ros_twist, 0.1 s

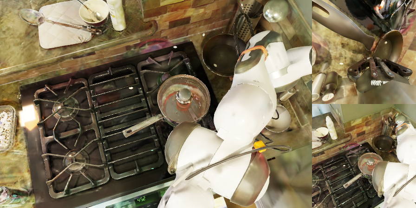R 543 -502 95, 44 19 -88, 78 41 48, 4. Camera 145 -30 1041, 35 -10 -93, -27 -96 0

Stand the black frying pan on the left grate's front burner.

twist: {linear: {x: -0.004, y: 0.001, z: -0.001}, angular: {x: 0.00, y: 0.00, z: 0.00}}
gripper: {position: 0.000}
